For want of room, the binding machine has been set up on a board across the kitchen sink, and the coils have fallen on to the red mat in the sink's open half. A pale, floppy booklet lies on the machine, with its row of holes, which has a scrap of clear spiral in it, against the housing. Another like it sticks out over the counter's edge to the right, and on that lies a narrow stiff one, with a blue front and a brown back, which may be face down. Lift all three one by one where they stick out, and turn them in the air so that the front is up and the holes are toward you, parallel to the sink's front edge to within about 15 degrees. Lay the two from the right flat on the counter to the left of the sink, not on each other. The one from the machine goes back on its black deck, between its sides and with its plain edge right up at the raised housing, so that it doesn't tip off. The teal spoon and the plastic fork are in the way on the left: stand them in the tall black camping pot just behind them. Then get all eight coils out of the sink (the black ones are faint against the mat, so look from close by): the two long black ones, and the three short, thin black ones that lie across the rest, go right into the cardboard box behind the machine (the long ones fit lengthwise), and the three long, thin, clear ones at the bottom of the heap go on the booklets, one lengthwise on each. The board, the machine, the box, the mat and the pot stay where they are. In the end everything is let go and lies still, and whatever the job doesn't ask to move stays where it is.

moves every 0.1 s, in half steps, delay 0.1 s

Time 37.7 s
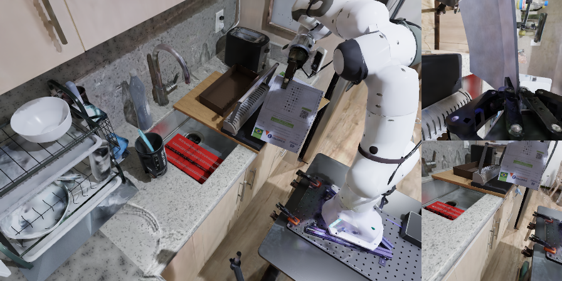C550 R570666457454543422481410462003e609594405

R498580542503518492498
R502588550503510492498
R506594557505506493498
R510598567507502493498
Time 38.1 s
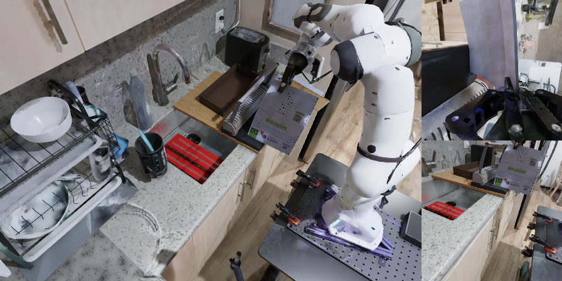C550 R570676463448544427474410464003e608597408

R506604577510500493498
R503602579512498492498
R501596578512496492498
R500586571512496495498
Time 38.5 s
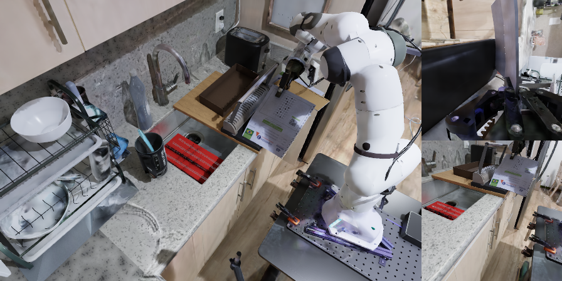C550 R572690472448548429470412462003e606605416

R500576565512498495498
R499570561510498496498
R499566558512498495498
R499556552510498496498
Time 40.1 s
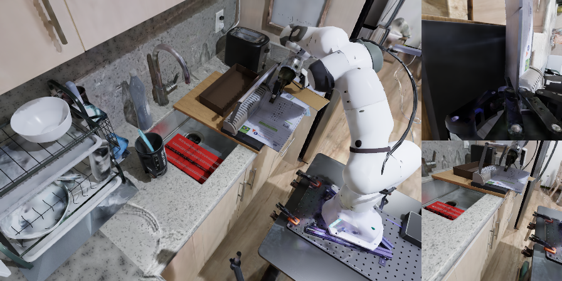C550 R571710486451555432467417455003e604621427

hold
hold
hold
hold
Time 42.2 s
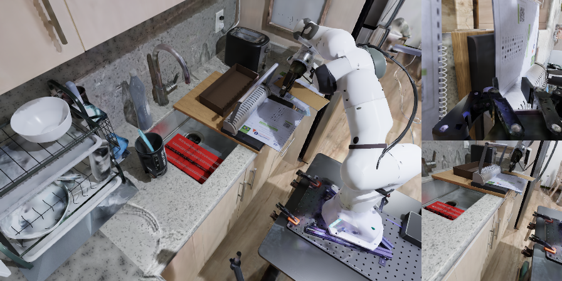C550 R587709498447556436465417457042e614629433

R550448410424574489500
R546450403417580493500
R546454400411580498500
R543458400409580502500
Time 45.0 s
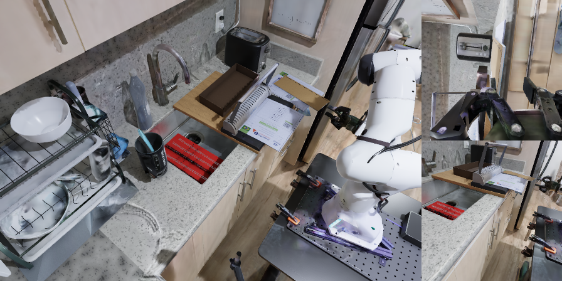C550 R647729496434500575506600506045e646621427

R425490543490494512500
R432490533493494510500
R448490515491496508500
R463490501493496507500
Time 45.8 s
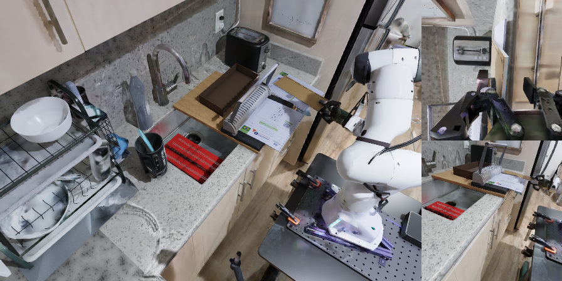C550 R639730505434500575503600502045e642621428

R475490488495496507500
R481492488496496504500
R486494488
R492496488
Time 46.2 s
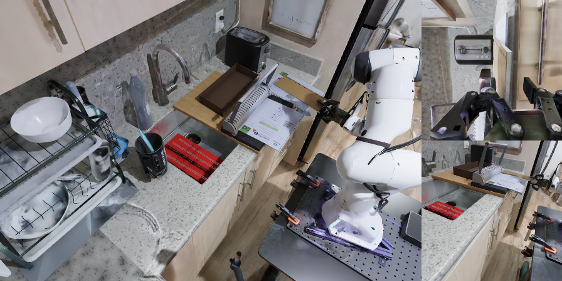C550 R637728505433499575500600501045e642620428

R495498491
R497500494
hold
hold
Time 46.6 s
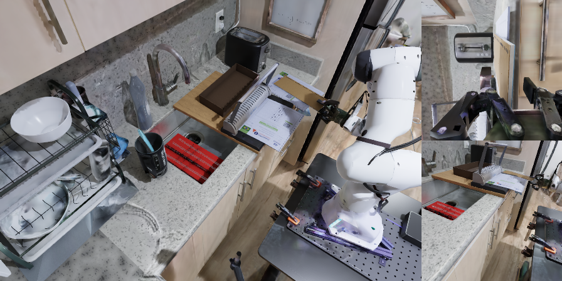C550 R636728504433500574499600500045e641618427

R503502500
R504502502
R504502502
R504502502
R504502502
R504502502
R504502502
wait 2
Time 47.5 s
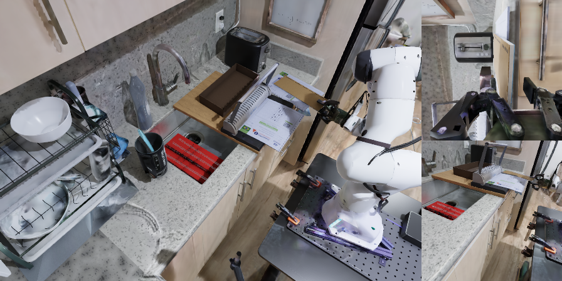C550 R636728504433500574500600500045e642618427

hold
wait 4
R499504499500500500460
R499504499500500500460
R500504500500500500460
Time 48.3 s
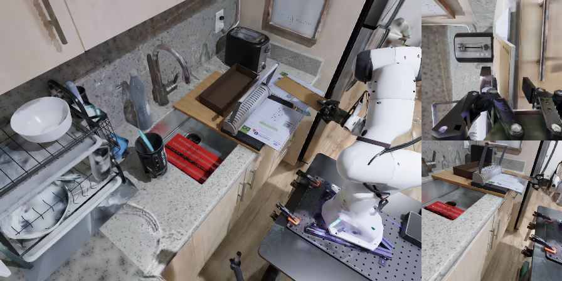C550 R636728504432500574500600500037e642618427

R500502500500500500468
R500502500500500500479
R500500500500500500489
R499508499499500499493
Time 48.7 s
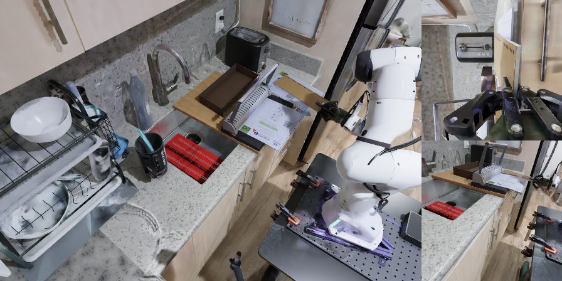C550 R636727504432499574499600501008e642618427

R499508499499500499493
R499508499499500499493
R499508499
R499508499
R499508499
R499508499
R499508499
R499508499
R499508499
R499508499
R499508499
R499508499
R499484499
R501460499
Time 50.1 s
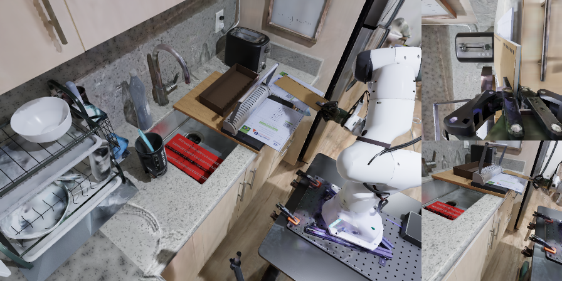C550 R636727504432499574499600501008e642618427

R503428497
R503396494
R503384494
R502376493503504506493
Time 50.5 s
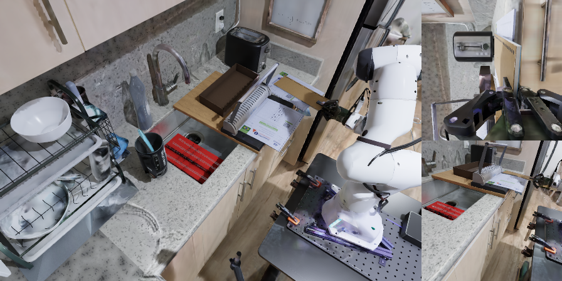C550 R637725504432503573503600498008e641615425

R497390494505504509493
R495406494505502512493
R492420494507502513493
R493428495507502513493
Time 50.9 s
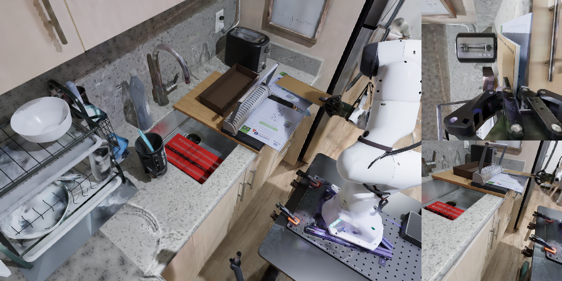C550 R638719504432506573505600497008e640609421

R493432495507502513493
R493430498508502512493
R494432500508500512493
R499442501508500509493
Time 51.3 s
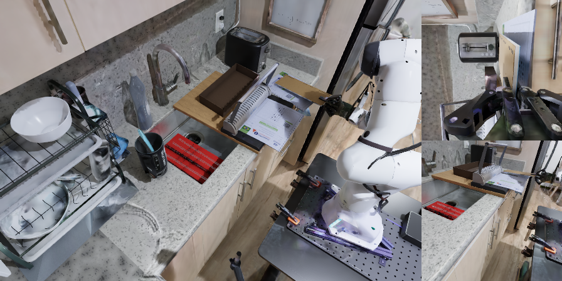C550 R637717503432504574503600497008e640607419

R500460500505500506493
R501482499
hold
R499508499
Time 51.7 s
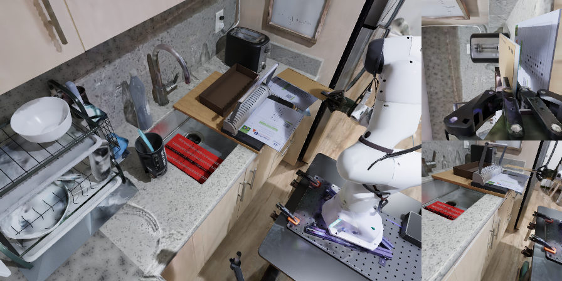C550 R637710503433500574499600500008e640604416

R499510501
R500510503
R500508503
R500508503
R501508504
R501508504
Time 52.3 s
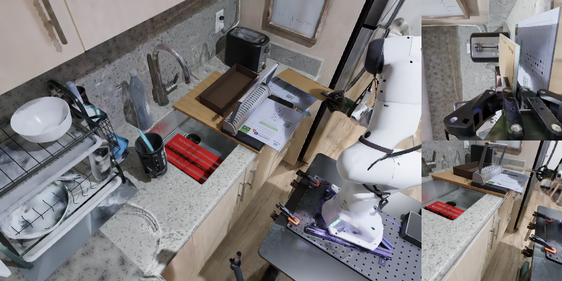C550 R637710503433500574499600500008e640604416

R501506504
R501504504
R501502504
hold
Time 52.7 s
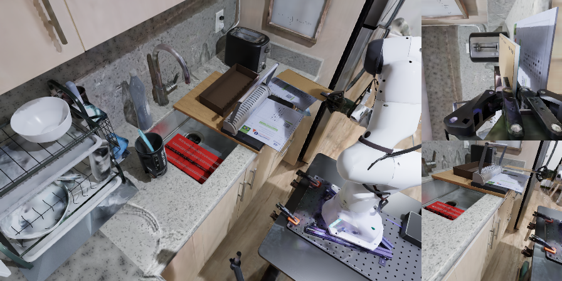C550 R637711503432500574499600499008e640605417

hold
hold
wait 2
R498494477510494496493
R497488453517486492493
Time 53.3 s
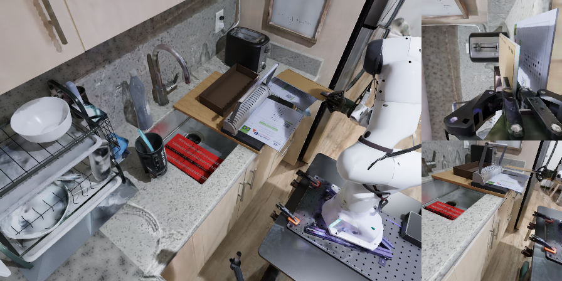C550 R637711503432500573499600500008e640605417

R491478408536472486493
R491470372547462481493
R476466348560456480493
R462464339566452480493
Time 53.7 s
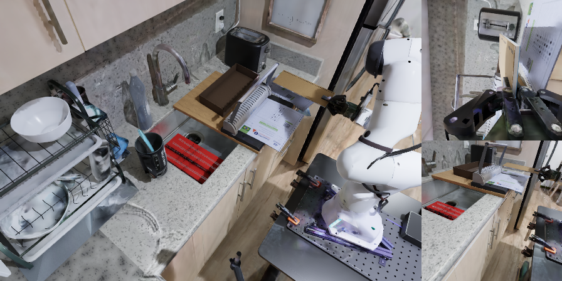C550 R634707490420493560505598518008e642606418

R438466342570450481493
R419468348570448481493
R403470358570450484493
R392470363568450488493
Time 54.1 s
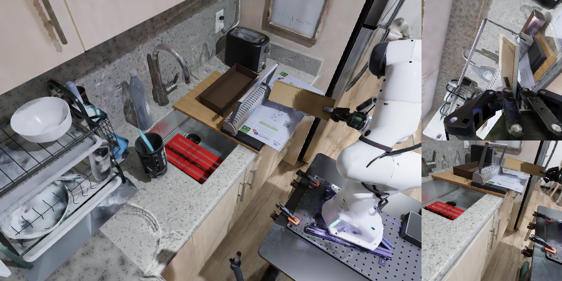C550 R625703465407486532504586551008e645607417

R379468367568452491493
R368464369565454494493
R360462370564458498493
R356466372562460497493
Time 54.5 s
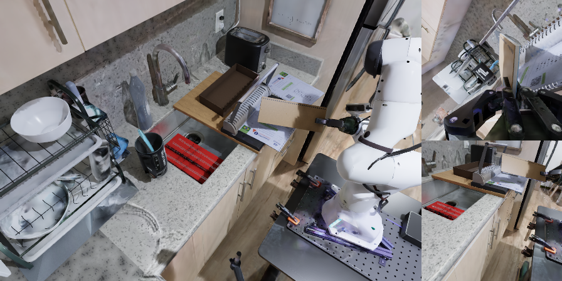C550 R609700445401483502490565575008e640605417

R353472371561462498493
R350474371559464499493
R350474371558466501493
R350476371558468504493
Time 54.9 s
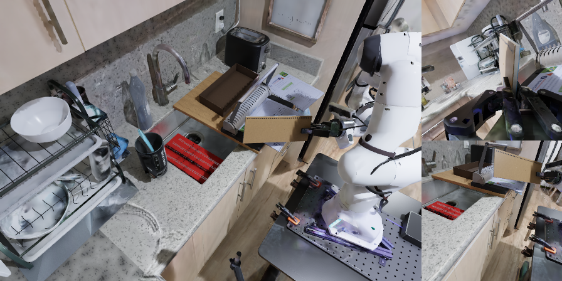C550 R588697428404484476472541587008e631598412

R352480370556470505493
R353482374555470506493
R350484380552474509493
R349486384552478512493
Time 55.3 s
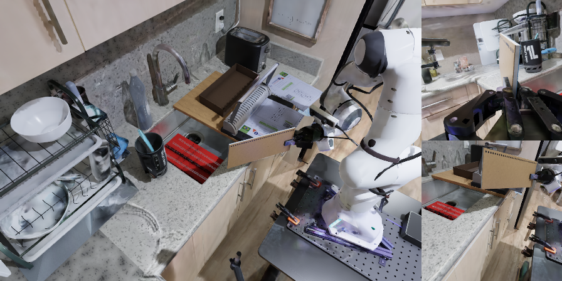C550 R567695409412488455453516587008e622592403

R349490384550480513493
R351492384550480516493
R353496386549480517493
R354498387549482520493
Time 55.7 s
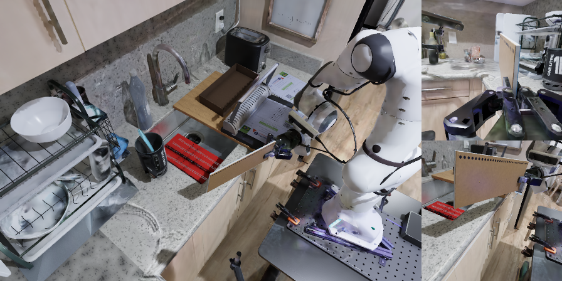C550 R544694393420492440441491580008e613588395

R354500390547482522493
R357502393549484523493
R355504397547484524493
R354506398549484526493
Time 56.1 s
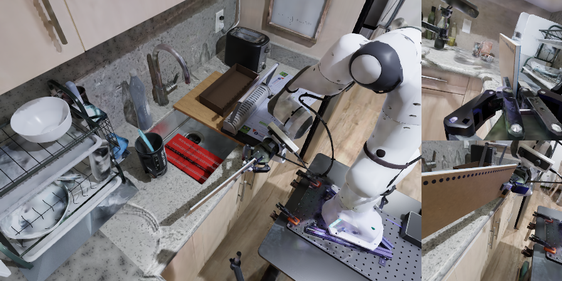C550 R522694375429497430434466567008e605586388

R352510400548484529493
R351514401548486532493
R348520401547486533493
R348524401545488534493
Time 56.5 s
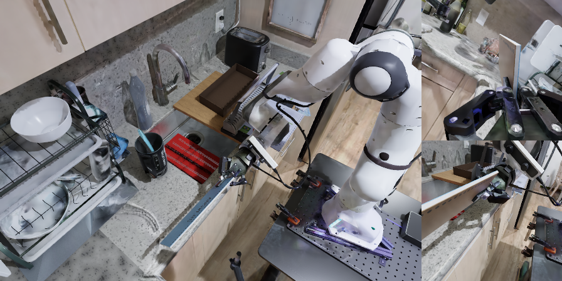C550 R501693359437505422435441549008e597587382

R345528401547490536493
R344532399547490539493
R342534398548492540493
R342534398549492541493
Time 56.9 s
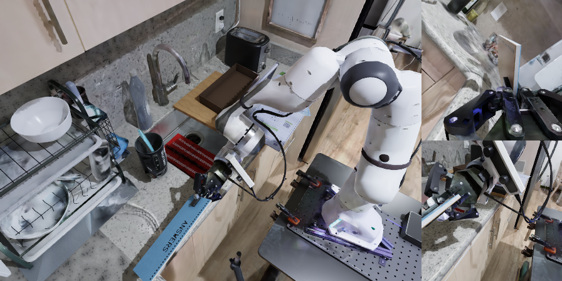C550 R481695342443513419446420526008e588590379

R341536396549494544493
R341536396549496544493
R345538401548498543493
R352538405547498541493
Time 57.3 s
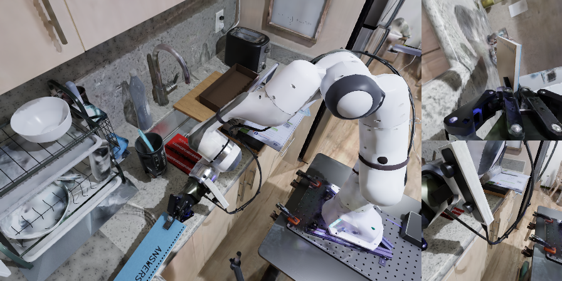C550 R460699326445521419465406500008e576597376

R381544428538500533493
R404548450530504524493
R434550476521506514493
R456550494514508506493
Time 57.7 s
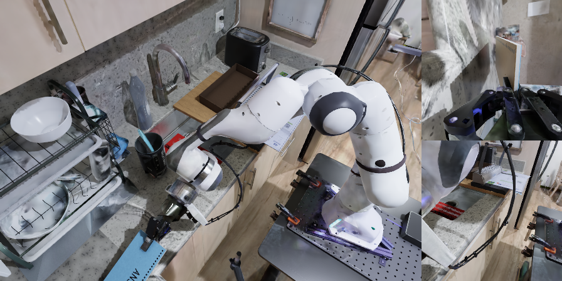C550 R446704313445527421481404481008e566605371

R469534505508508503493
R477520508506508500493
R481508506504508502493
R486504505504508499493
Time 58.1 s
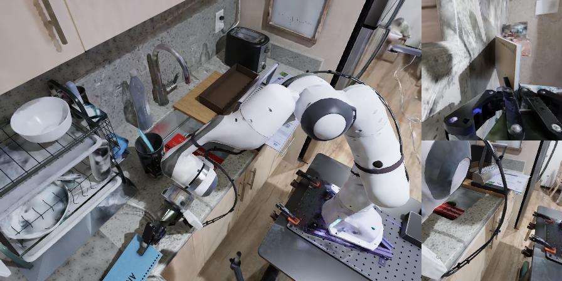C550 R442709313444528422483404478008e563609371

R488504505504508499493
R490504504504508499493
R491504503504508499493
R496504501
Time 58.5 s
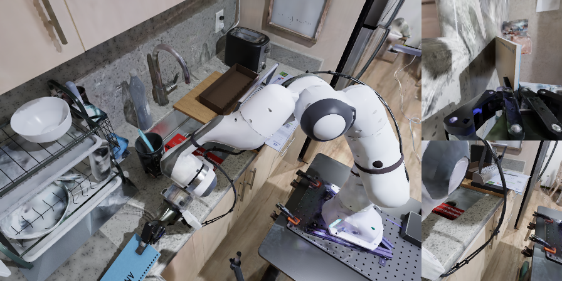C550 R441709313442528423482404478008e562609371

R499504501
R501502501
R503502503
R503502503
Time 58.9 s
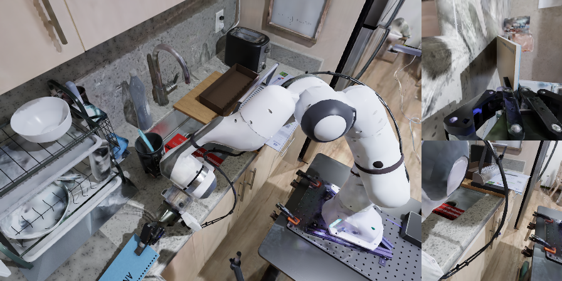C550 R440710313441529425482404477008e562609370

R503500503
hold
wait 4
R504512502507498493525
R506526503515498489525
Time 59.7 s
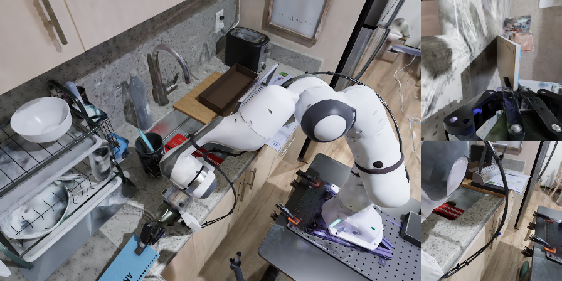C550 R440710313441530425481405477008e562609370

R508536503522498482524
R509538497523496478514
R506536497525496477500
R504534499525496474500
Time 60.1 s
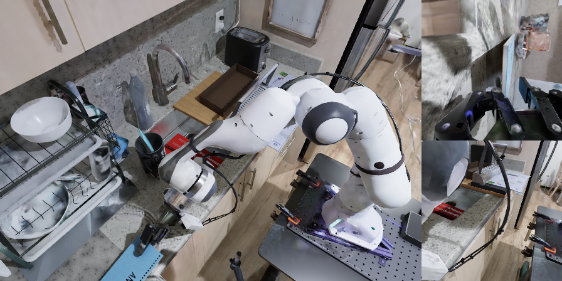C550 R442716315443542430475409466033e562609367

R504532499524498475500
R503528500521498478500
R501518499513498485500
R500508497506498489500
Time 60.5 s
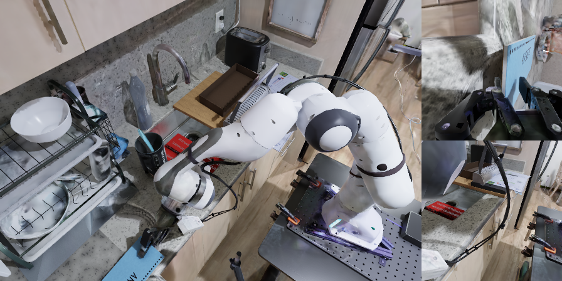C550 R443721315448556436466417455033e561609363

R500504497502498493500
R500502497499498493500
hold
R499500496
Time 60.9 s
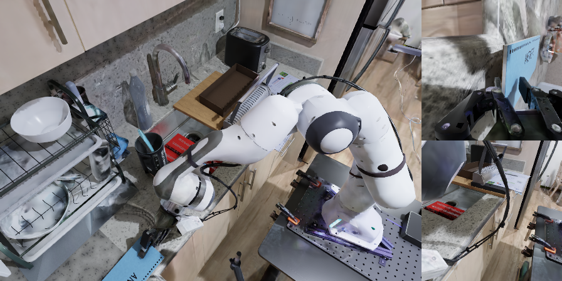C550 R443722316449559437465419453033e561609362

R499500493
R499500493
R500500494
R500500497
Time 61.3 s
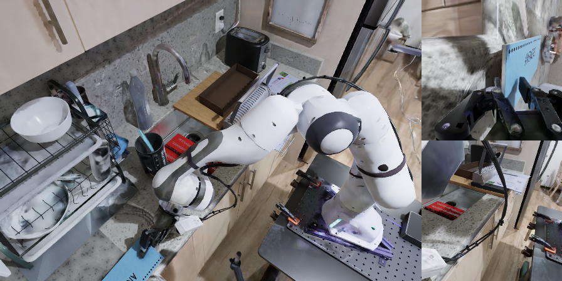C550 R442722315450560437463420453033e561609362

hold
hold
hold
hold
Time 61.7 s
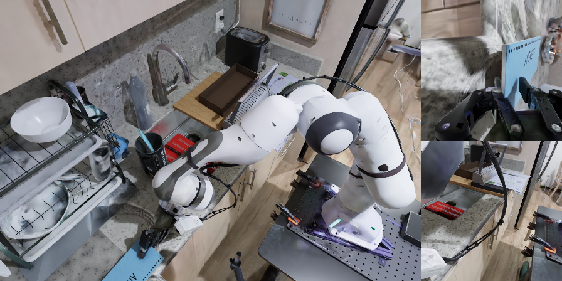C550 R443722315451560436463420453033e561609361

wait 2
R511502515
R524502532
R541498550
R556494563
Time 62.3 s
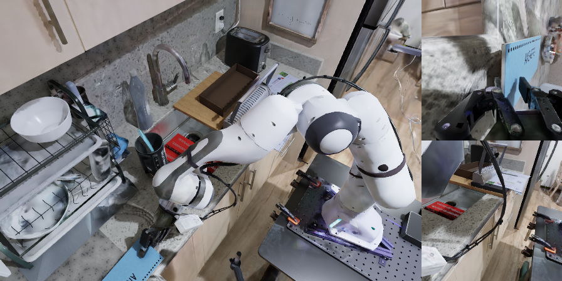C550 R443722317451559436463420454033e562608362

R575466572
R589438575
R619426586494496505513
R646428596490494507513
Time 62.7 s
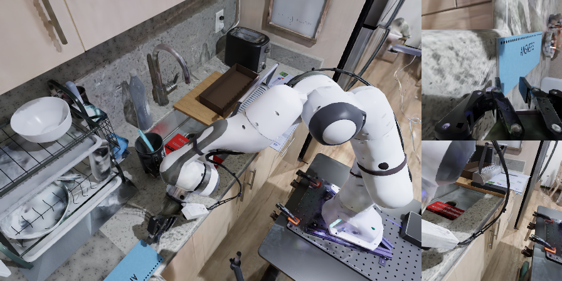C550 R449720327451558435462419456034e566604366

R673440610487494507511
R685450617484494506500
R690454616484496506500
R690456610484498509500
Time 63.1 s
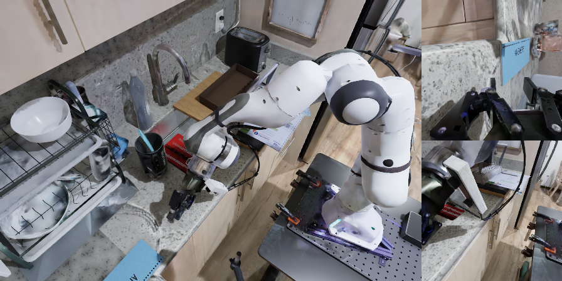C550 R468711344451551429464415463046e580593372

R687458605487502509500
R686460600488504511500
R683462597490506512500
R682464596490510512500
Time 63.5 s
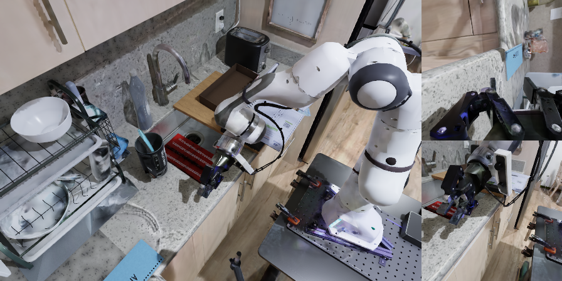C550 R492706362449543425465411472046e594586376

R679466596492514512500
R675470594494518514500
R671472593495522515500
R668476593497524517500
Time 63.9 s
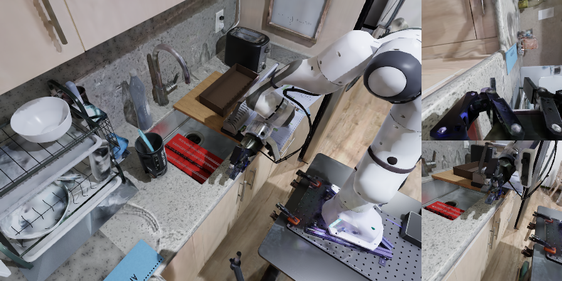C550 R518703380443537426466408481046e606583377

R665480592499530517500
R662484595501532518500
R658488596502538517500
R655492596504542519500
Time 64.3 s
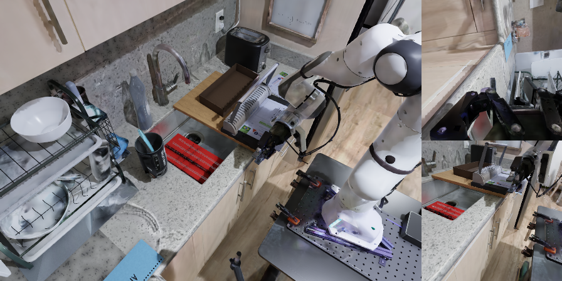C550 R543701396431531435468406489046e617581379

R652498599505546517500
R649504602506550519500
R645512606508554517500
R643522610508558517500
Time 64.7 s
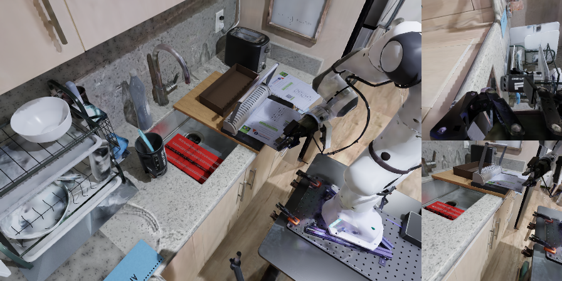C550 R567700413415527454471404497046e625581381

R641532617509562516500
R640540627511566515500
R634548638514572515500
R629554645514578515500
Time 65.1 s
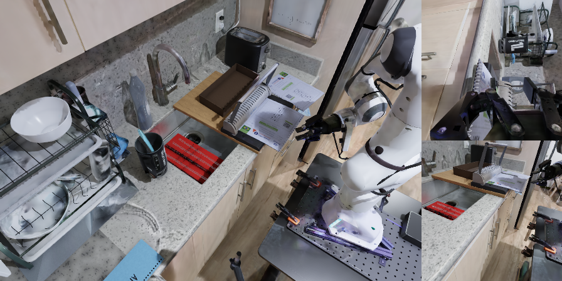C550 R589703430404522484477403505046e630584388

R626562650515582513500
R626568653517584512500
R622574657518586511500
R619578657517588509500
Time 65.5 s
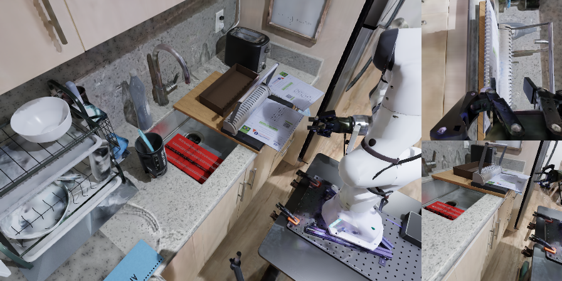C550 R608709452405515526487401509046e633591401

R610582660518590508500
R602584659517590506500
R590584656517586506500
R584584652517582503500
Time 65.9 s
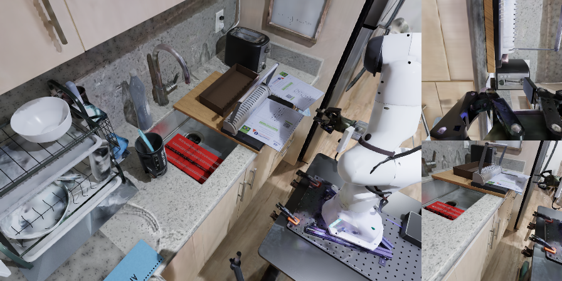C550 R624717477426507567497400507046e636601414

R562572634514568501500
R545562616510556499500
R519546603507536496500
R501534595503524494500
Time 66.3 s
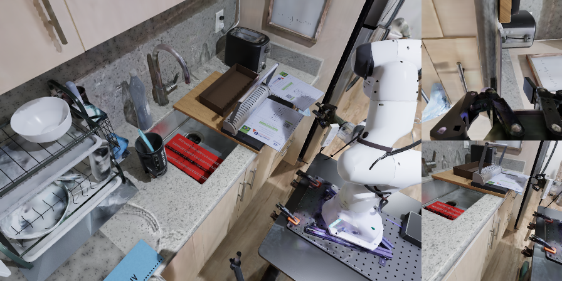C550 R631725497450500587503400501046e635610422

R491528587500516492500
R487524583499512493500
R489524568497510494500
R491526555496510496500
